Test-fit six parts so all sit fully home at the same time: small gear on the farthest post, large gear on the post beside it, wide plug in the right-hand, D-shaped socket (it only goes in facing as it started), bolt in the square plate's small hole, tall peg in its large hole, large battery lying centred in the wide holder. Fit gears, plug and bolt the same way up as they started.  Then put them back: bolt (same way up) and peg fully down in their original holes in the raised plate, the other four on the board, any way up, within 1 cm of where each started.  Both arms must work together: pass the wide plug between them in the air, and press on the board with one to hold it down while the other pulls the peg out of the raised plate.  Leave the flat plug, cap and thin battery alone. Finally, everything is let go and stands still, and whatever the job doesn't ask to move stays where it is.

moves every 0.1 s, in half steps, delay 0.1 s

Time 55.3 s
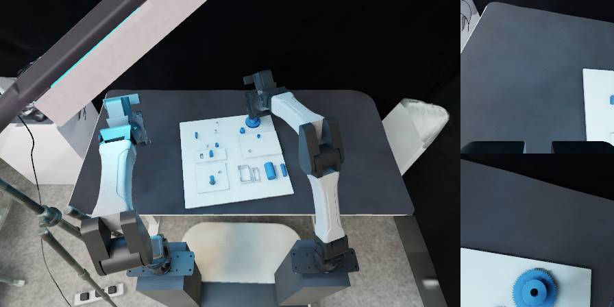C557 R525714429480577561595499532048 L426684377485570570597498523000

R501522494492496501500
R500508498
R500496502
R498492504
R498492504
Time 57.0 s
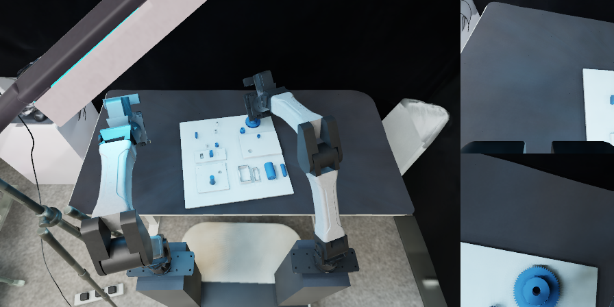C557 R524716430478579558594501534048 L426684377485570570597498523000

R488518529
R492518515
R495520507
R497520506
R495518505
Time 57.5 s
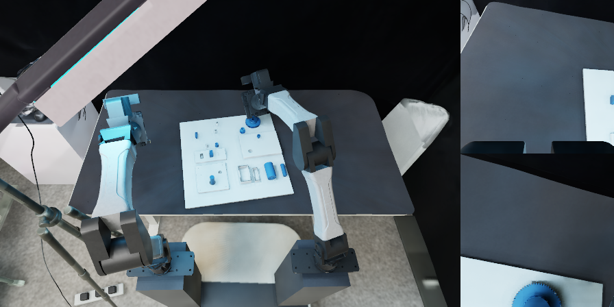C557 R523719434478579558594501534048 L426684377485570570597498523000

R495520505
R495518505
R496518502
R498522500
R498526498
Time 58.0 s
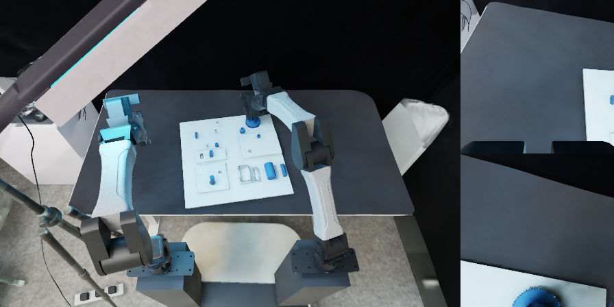C557 R522721435478578558594501534048 L426684377485570570597498523000

R499526494
R501526490494500499500
R501524490
R501520490
R501520490
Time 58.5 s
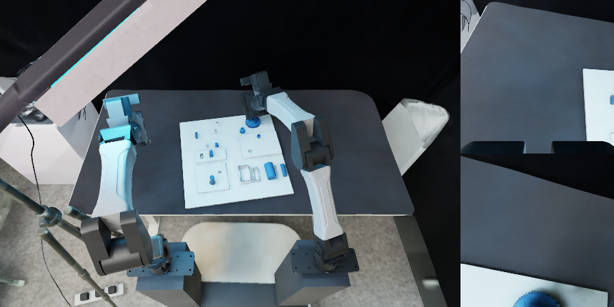C557 R522722436478578559594501534048 L426684377485570570597498523000

R501520492
R501518492
R501518492
R501512492
R501506494
hold
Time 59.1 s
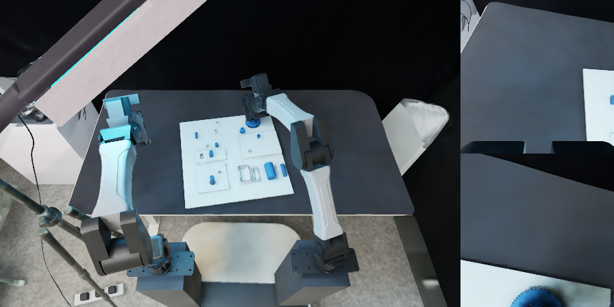C557 R522724435478579557594501534048 L426684377485570570597498523000

hold
R498496502
R498496502
R498496502
R498496502
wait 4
R498498502500500500460
R498498500500500500460
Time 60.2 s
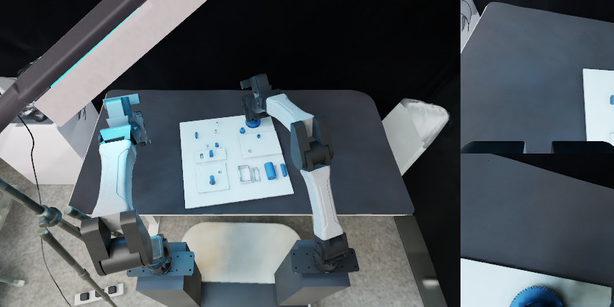C557 R522725435479579557594501534048 L426684377485570570597498523000

R498490500502500500467
R498484500502500500471
R497460508506500503471
R496434516512500503471
R494422515512500503490
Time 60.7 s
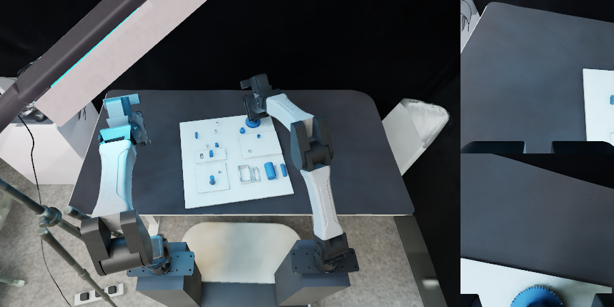C557 R522725435478579557594501534030 L426684377485570570597498523000

R494412515512500503490
R497424510508500503490
R500440504506500503490
R494444499506498503490
R486442496508496503490
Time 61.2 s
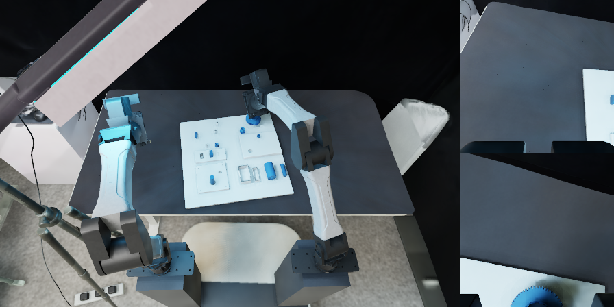C557 R522720435479580556594501534030 L426684377485570570597498523000

R459436491515492506490
R434434482519486508490
R417434468521484509490
R408442459519482508490
R412448457517482510490
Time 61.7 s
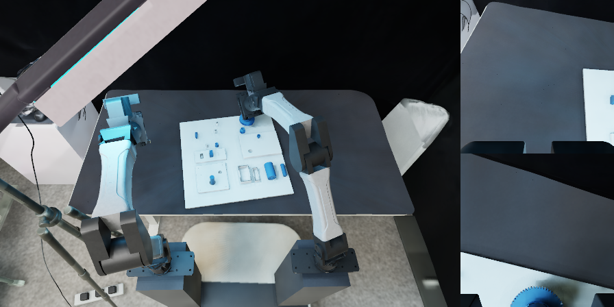C557 R513718432473576559592501540030 L426684377485570570597498523000

R420454460515484508490
R422456460517486508490
R422456460517486508490
R428454461515486508490
R453452474513492508490
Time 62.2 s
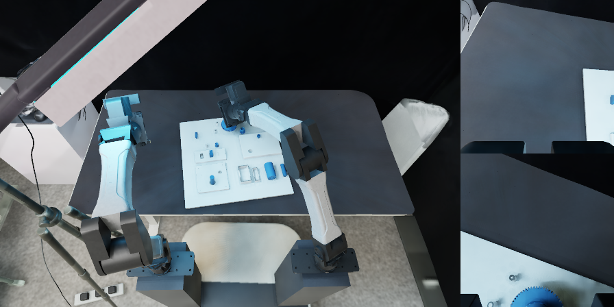C557 R496718424463570561586502551030 L426684377485570570597498523000

R464458482513494508490
R471462486513496506490
R472466484511494505490
R470468482509494505490
R476466485510496503490
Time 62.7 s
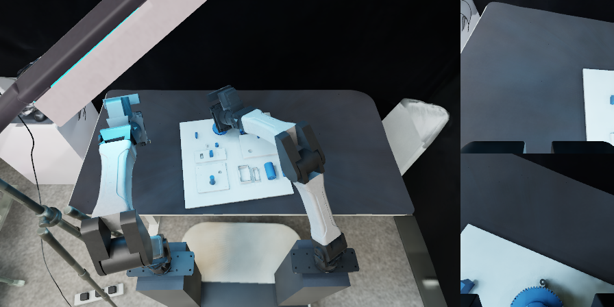C557 R489719421457566562583502556030 L426684377485570570597498523000

R483470490510496503490
R489474493510498503490
R495478493508498503490
R495480493508498501490
R495484491506498501490
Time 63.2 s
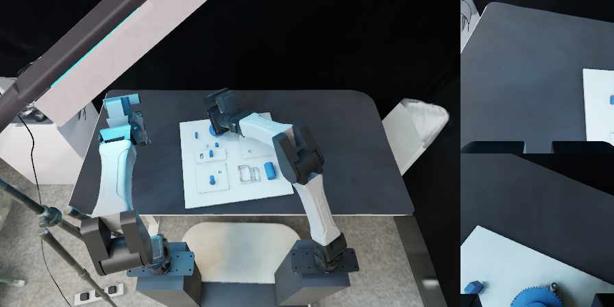C557 R486720420455564563582502557030 L426684377485570570597498523000

R497484492
R497486490
R497486490
R497486490
R499486490
R499486490
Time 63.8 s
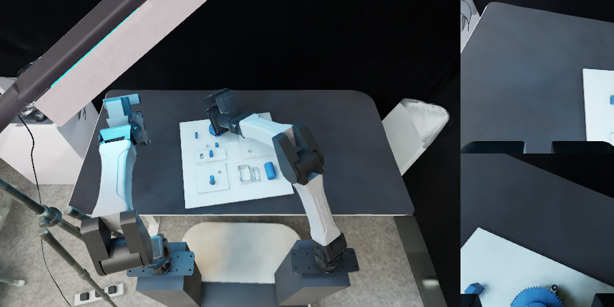C557 R486720421454562564582502557030 L426684377485570570597498523000

R499486490
R498484496
R500482500
R502484502
R502484504
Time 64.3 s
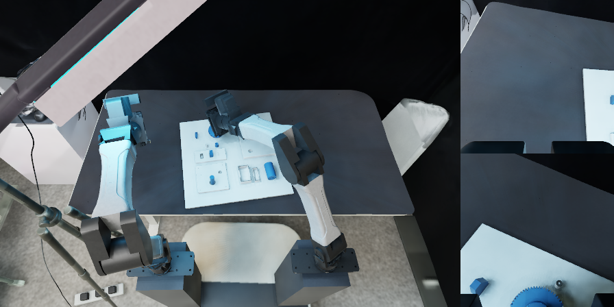C557 R485720419454563563581501558030 L426684377485570570597498523000

R502486504
R500492502
R500498502
hold
hold
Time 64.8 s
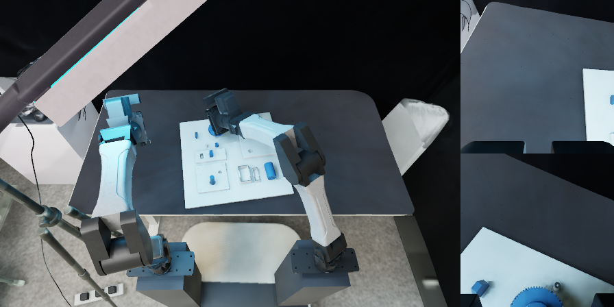C557 R485719419454562564582501558030 L426684377485570570597498523000

R502510502
R502520502
R504524500
R506528497
R506526497
R504518498
R499512506
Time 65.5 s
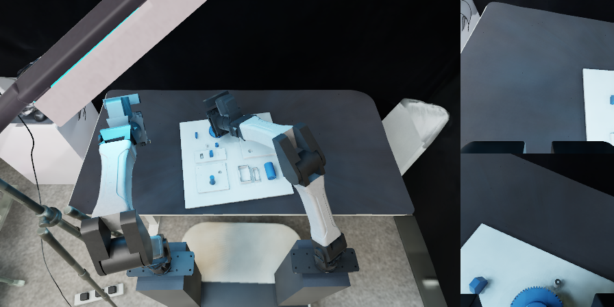C557 R486721419454562564582500558030 L426684377485570570597498523000

R497510510502500502490
R494508513
R494510515
R497514512
R497516512498500500490
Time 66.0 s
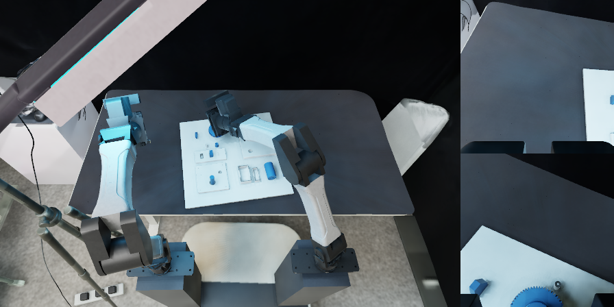C557 R485720419454561564582500558030 L426684377485570570597498523000

R497516512
R497518512
R497518512
R497520512
R485504526
R473490543502500500490
R470490549498500500490
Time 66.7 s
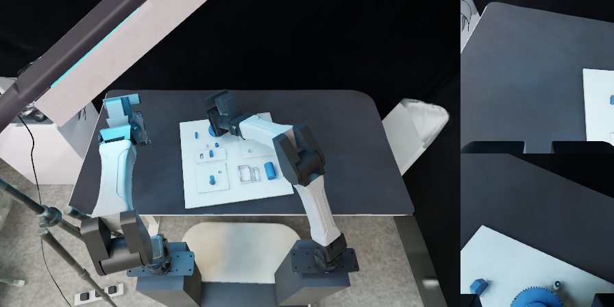C557 R485718420454562564582500558030 L426684377485570570597498523000

R477508540491500495490
R482530530483500490490
R484542528481500488490
R494552513481500488490
R504558498485500490490
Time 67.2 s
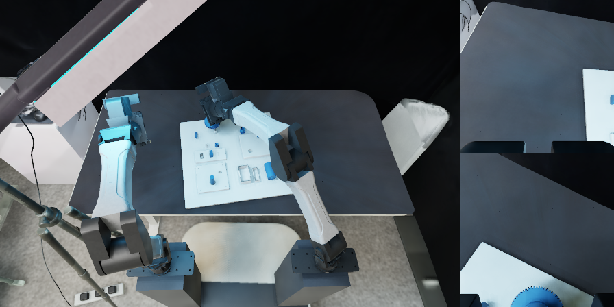C557 R481714425457568560581500558030 L426684377485570570597498523000

R511558491485500490490
R511558489485500490490
R511558491487500492490
R504550498491500495490
R506552499491500495490
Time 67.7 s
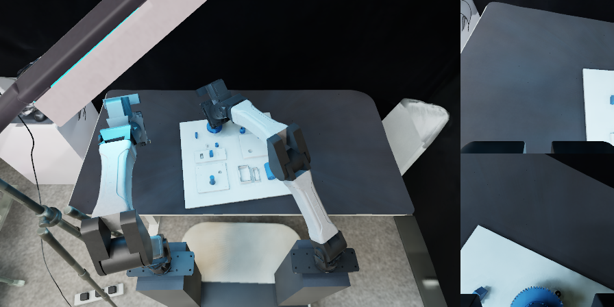C557 R483718422461575554581500558030 L426684377485570570597498523000

R506556497491500495490
R506558497491500495490
R507560495491500495490
R506556497491500495490
R506554499491500495490
R504554498491500495490
R504552500493500495490
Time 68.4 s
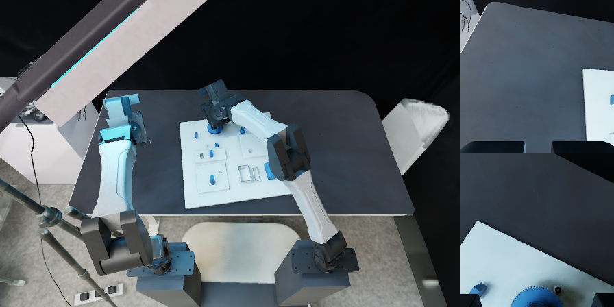C557 R484718421462576552581500558030 L426684377485570570597498523000

R502550502493500495490
R502550502492500497490
R502548502492500497490
R502540504
R500520504
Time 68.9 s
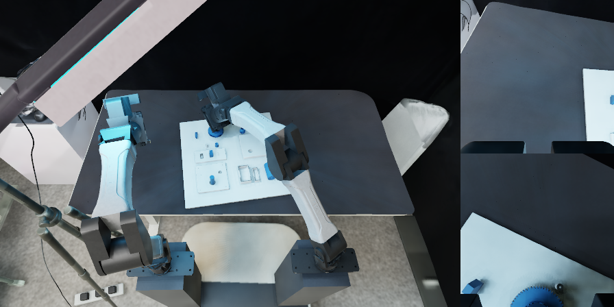C557 R484723421464579550581500558030 L426684377485570570597498523000

R498502502
R498500500
hold
R500498500500500500519
R498496500500500500519
R498496500500500500518
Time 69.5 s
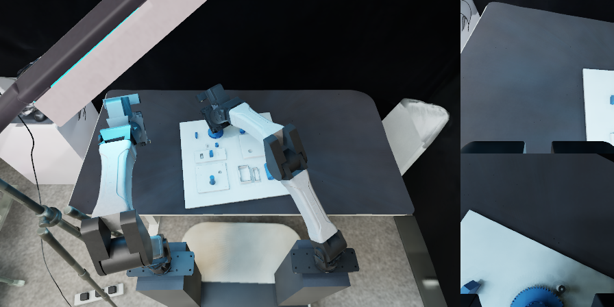C557 R484725421464579550581501558030 L426684377485570570597498523000

hold
R500492500502500502500
R500486500
R500468502505500505500
R498450504507500505500
R493432507511500507500
R488412513513500510500
R499412510511502507500
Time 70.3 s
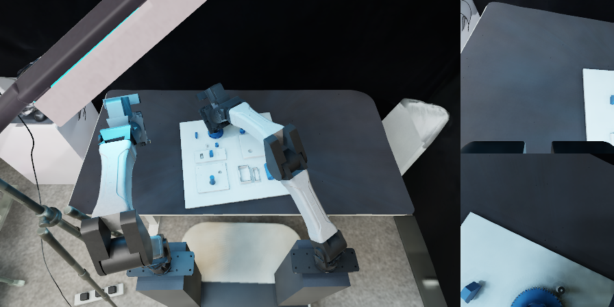C557 R484723421464579550581501558047 L426684377485570570597498523000

R507422505509502507500
R539440491505506505500
R568446484505510505500
R574448487507512505500
R584450492507514505482
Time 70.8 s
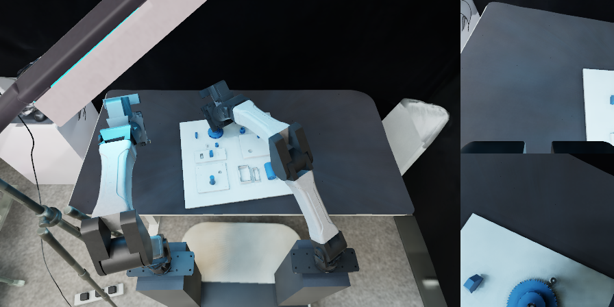C557 R488719420464577552582501557047 L426684377485570570597498523000

R588458488507514505482
R591466481506514503493
R566468484506510503507
R558470487506508503500
R552474488506506503500
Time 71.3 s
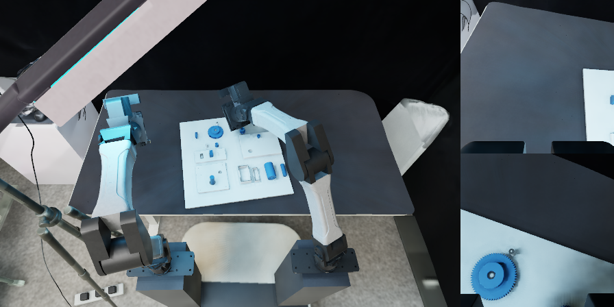C557 R503717419467576556587501550029 L426684377485570570597498523000

R554476484506508503500
R550474490506508503500
R540472489506506503500
R529476491508504503500
R525480493508504503500
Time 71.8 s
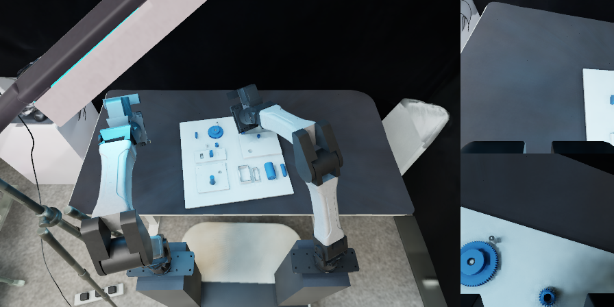C557 R510718417470576558589501546029 L426684377485570570597498523000

R523484493506504503500
R523486491506504503500
R523486493506504503500
R523484493506504503500
R519478494506504503500
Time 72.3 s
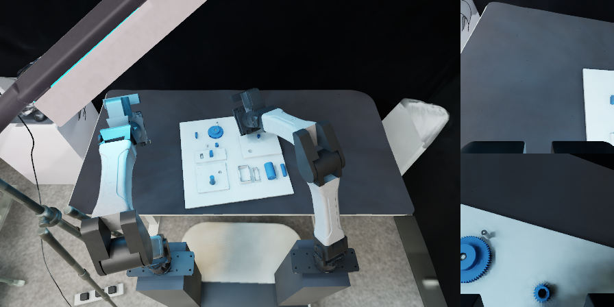C557 R512721416470575559589501545029 L426684377485570570597498523000

R517472494506504503500
R513468495506502503500
R513468495506502503500
R513468495506502503500
R513468495506502503500
R510470499506502503500
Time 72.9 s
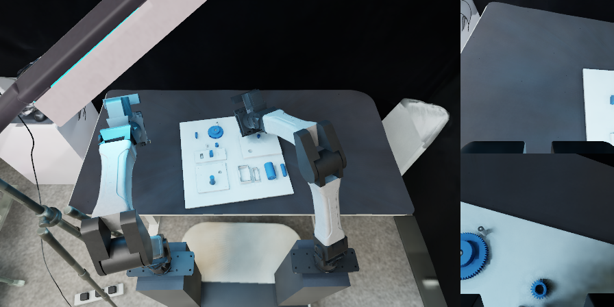C557 R514721416470575559590501544029 L426684377485570570597498523000

R506482501
hold
R500508496
R500508496
R500504500
